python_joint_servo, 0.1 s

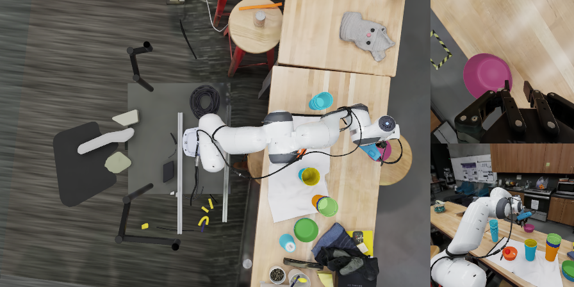R joints 5 43 -2 -79 -14 131 -33, 769 13 74, 15 -20 -97, -69 68 -24, 32. Camera 54 -4 2015, -2 0 -100, 100 0 -2
arm.servo_j([0.090, 0.744, -0.031, -1.383, -0.253, 2.280, -0.574])
arm.gripper.move(0.032)

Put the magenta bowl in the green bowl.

arm.servo_j([0.075, 0.801, -0.029, -1.358, -0.244, 2.344, -0.578])
arm.gripper.move(0.033)
